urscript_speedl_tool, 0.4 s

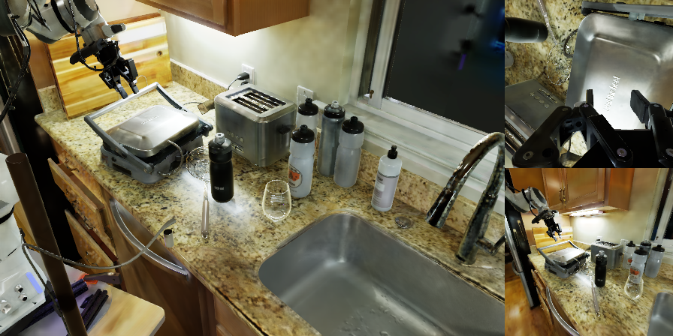R -391 570 1240, 41 88 -22, -83 47 31, 46. Camera 830, 0 57 82, 100 0 0

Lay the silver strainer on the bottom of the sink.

speedl(in_tool([0.046, -0.092, 0.048, -0.26, 0.04, -0.10]), a=5)
rq_move(114)
